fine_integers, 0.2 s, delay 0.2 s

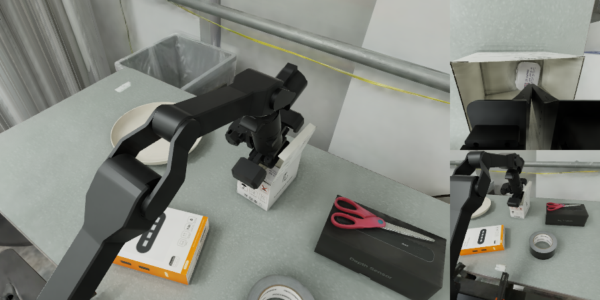R 567 -50 78, 33 -2 -94, 94 -8 33, 0. Camera 110 -232 581, 60 40 -70, 56 -83 0
56657,-5002,7763,21147,19522,3336,0

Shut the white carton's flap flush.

55882,-4942,10098,21153,19534,3331,0
